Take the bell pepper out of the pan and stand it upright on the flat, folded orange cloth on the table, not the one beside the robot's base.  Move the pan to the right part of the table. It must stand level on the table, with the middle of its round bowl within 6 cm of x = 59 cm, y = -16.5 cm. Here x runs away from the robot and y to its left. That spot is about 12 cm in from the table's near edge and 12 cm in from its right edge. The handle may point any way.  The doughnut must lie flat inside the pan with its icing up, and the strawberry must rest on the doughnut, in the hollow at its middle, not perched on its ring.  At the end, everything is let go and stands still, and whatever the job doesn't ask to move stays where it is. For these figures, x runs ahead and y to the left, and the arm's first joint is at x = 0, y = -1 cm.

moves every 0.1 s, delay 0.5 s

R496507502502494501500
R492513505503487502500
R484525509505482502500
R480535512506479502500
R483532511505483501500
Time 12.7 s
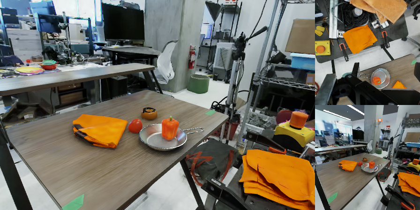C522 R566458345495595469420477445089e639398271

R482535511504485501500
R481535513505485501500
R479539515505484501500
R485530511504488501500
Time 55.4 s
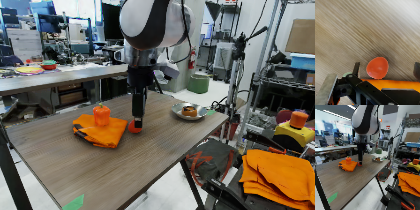C522 R490568375501600499500499400087e563428321

R491512505501503501500
R491509505501503501500
R491507505501503501500
R491506505501503501500
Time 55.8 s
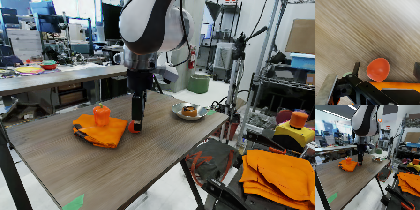C522 R490570375501600499499499400087e562429322

R492506505501503501500
R493506504
R495506503
R497504502
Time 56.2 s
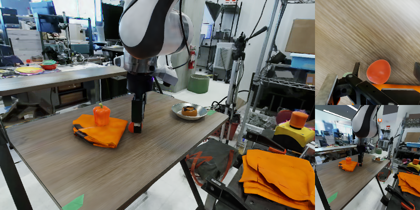C522 R490571375501600499499499400087e562430322

hold
hold
R501498500
R502498499
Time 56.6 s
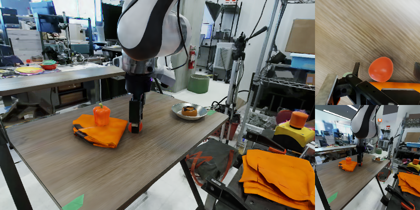C522 R488572376500600500497500400087e561431323

R502498499
R502498499
R502498499
R502498499
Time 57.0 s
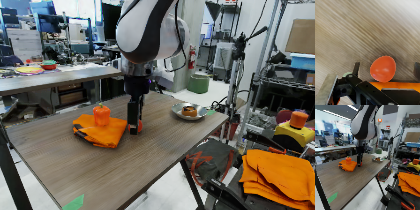C522 R487573376500600500497500400087e560433323

R502498499
R502498499
R502498499
R502498499
R502498499
R502498499
R502498499
R502499499
R503499499
R503500499
R502500499
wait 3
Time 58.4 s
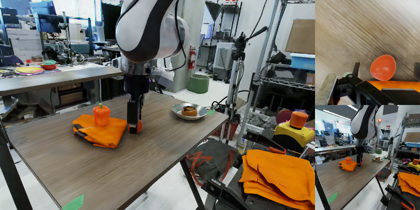C522 R487573376499600500497500400087e560433323

hold
R500500501500500500460
R500500501500500500460
R500500501500500500460
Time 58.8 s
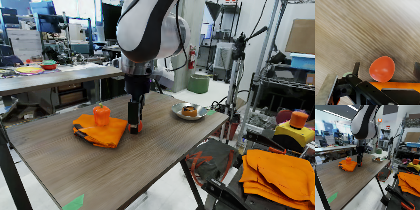C522 R488573376500600500497500400087e560432323

R500500501500500500460
R500500500500500500460
R500501500500500500460
R500501500500500500460
R500501500500500500464
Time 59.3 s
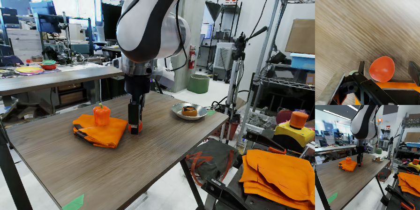C522 R488573376500600500497500400063e560432323

R502492502500500500465
R504482503500500500465
R516471513
R529463521
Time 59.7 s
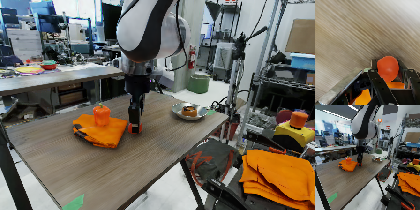C522 R488573376500600500497500400036e560432323

R539468526
R544475528
R545483527
R533491517498498499490
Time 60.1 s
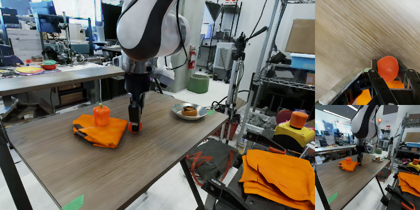C522 R488570377499600501496501400036e562430323

R530494516498497499490
R530495517499497499490
R533494522
R527494518
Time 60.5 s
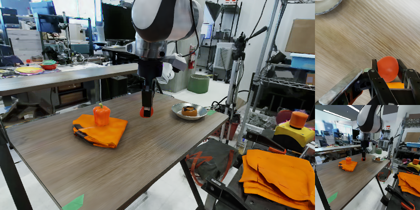C522 R499561387499600501495501400036e568425324

R529493520
R530493521
R534492524
R527493519
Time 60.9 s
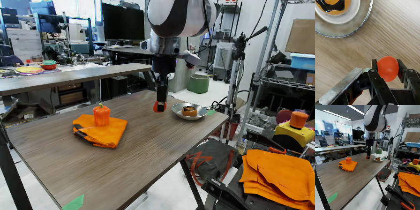C522 R508560393500600501495501400036e572422326

R528495520
R527497520
R526498519
R520498515
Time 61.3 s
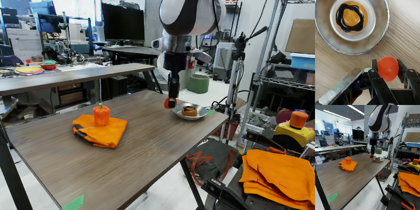C522 R518559400501600501495501400036e576421329

R517501512
R513504510
R510506509
R508507508
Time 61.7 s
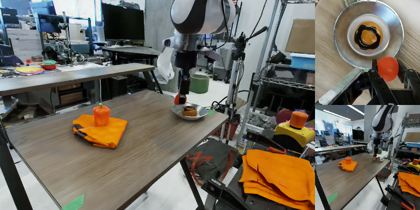C522 R527558407501600501495501400036e579420331

R506508508
R503507507
R501510506
R499512506
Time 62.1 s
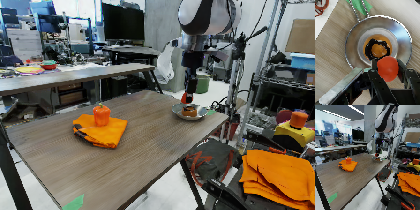C522 R532559411501600501496501400036e581420332

R499514506
R498515507
R497513507
R495510508
